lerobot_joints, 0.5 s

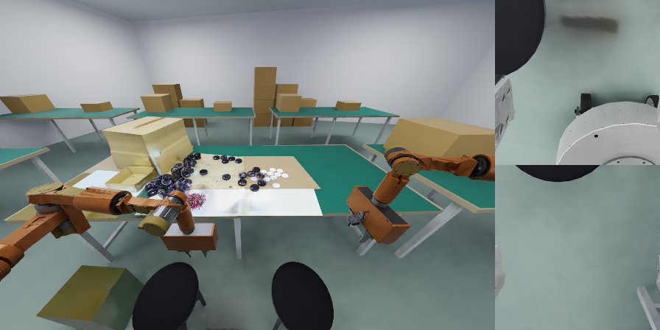R joints 52 29 -15 -106 94 82 -28, 653 -400 163, 0 0 -100, 100 -1 0, 52. L joints -33 59 -1 -112 -82 88 -98, 620 179 87, 0 0 -100, 0 -100 0, 45. Base. Camera 366 1 635, 84 -1 -54, -1 -100 0
{"right_j1.pos": 52.5, "right_j2.pos": 28.6, "right_j3.pos": -15.5, "right_j4.pos": -106.2, "right_j5.pos": 94.2, "right_j6.pos": 81.9, "right_j7.pos": -28.2, "right_grip.pos": 62, "left_j1.pos": -32.6, "left_j2.pos": 59.0, "left_j3.pos": -1.1, "left_j4.pos": -111.6, "left_j5.pos": -81.9, "left_j6.pos": 88.4, "left_j7.pos": -98.0, "left_grip.pos": 53, "forward.pos": 0.0, "left.pos": 0.0, "turn_left.pos": 0.0}

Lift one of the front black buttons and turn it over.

{"right_j1.pos": 52.5, "right_j2.pos": 28.6, "right_j3.pos": -15.5, "right_j4.pos": -106.2, "right_j5.pos": 94.2, "right_j6.pos": 81.9, "right_j7.pos": -28.2, "right_grip.pos": 62, "left_j1.pos": -32.6, "left_j2.pos": 59.0, "left_j3.pos": -1.1, "left_j4.pos": -111.6, "left_j5.pos": -81.9, "left_j6.pos": 88.4, "left_j7.pos": -98.0, "left_grip.pos": 52, "forward.pos": 24.1, "left.pos": 5.1, "turn_left.pos": 0.2}
